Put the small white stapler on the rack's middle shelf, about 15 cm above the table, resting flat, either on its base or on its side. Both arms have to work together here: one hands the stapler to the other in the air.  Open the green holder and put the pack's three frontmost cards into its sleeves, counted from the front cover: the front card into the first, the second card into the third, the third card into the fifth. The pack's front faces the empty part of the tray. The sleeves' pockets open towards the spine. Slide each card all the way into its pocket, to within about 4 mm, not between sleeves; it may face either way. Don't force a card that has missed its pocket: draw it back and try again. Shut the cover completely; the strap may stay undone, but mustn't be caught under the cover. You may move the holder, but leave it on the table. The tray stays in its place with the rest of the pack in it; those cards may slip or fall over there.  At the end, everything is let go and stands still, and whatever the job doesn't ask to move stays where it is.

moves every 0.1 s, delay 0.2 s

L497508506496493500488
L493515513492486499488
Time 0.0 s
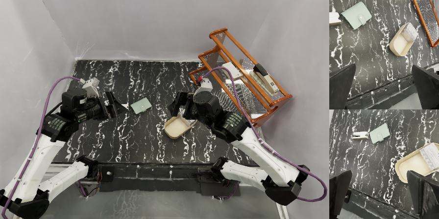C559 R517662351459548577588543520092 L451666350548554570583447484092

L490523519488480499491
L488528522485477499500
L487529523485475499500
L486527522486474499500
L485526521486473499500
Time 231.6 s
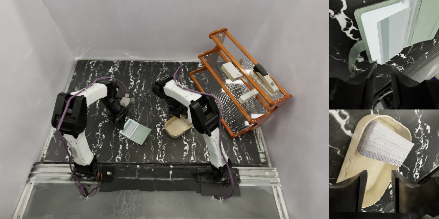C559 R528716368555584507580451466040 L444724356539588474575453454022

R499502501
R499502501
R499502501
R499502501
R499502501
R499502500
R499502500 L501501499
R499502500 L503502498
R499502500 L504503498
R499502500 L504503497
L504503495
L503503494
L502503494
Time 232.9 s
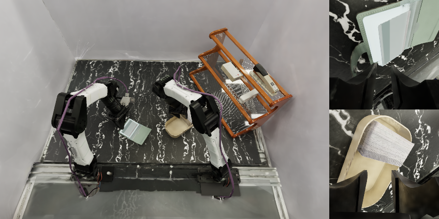C559 R528717368554584508580451465040 L445725356540588475575453453022

L501503494
L501503493
L501503493
L500503493
L500502496
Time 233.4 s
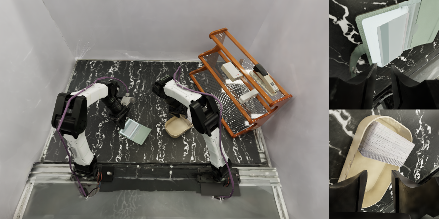C559 R528717368554584508580451465040 L445725356539589475575454453022

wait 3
L501500500
L501501499
L502502499
L503503498
L503503499
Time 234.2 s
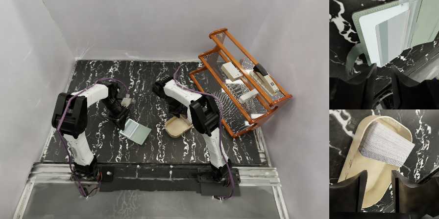C559 R528717368554584508580451466040 L445726355539588474575453454022

L503503499
L502503500
L502504499
L502504499
L502505499
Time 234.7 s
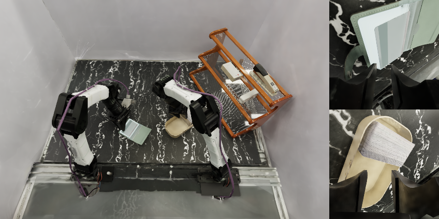C559 R528717368554584508580451466040 L446726355539588475575453454022

L501504500
L501503500
L501502500
L501502500
L501502499
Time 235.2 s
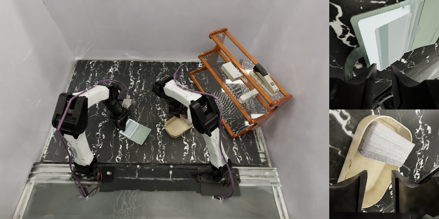C559 R528717368554584507580451466040 L446727355539588475575453453022

L501502499
L501502499
hold
L501502499
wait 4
L501501498
L503500498
L504497497
L504495498
L503493498
L503491498
L504488498
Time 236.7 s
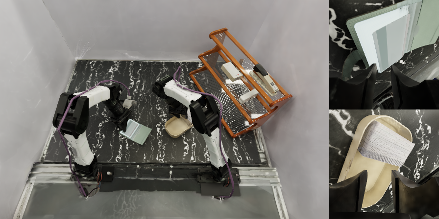C559 R528717368554584507580451466040 L448728354539588474575453454022

L505485497
L505482497
L505479497
L503480500
L503481502
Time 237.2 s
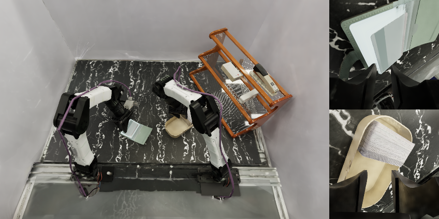C559 R528717368554584507580451466040 L449727352539588472575453454022

L502484503503500499500
L501485504503500499500
L501485505503500499500
L501485505504500499500
L501487505504500499500
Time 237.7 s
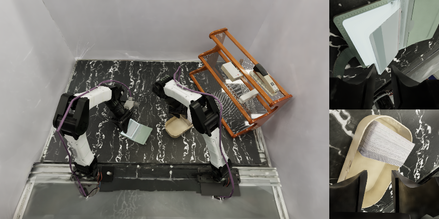C559 R528717368554584507580451466040 L449726351538588471575452455022

L501491503
L500496501
hold
L500502500
L500503500
